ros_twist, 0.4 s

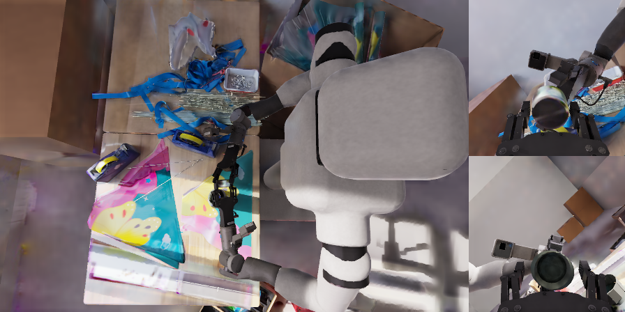R 264 54 304, 24 93 26, 74 0 -68, 71. L 262 71 302, 13 -98 14, -81 -19 -55, 53. Camera 226 105 1126, 0 -17 -99, -100 -2 0

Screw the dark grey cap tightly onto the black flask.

right_twist: {linear: {x: -0.020, y: -0.078, z: -0.026}, angular: {x: -0.11, y: -0.18, z: 0.01}}
right_gripper: {position: 0.072}
left_twist: {linear: {x: 0.043, y: 0.035, z: -0.019}, angular: {x: 0.32, y: 0.03, z: -0.18}}
left_gripper: {position: 0.012}
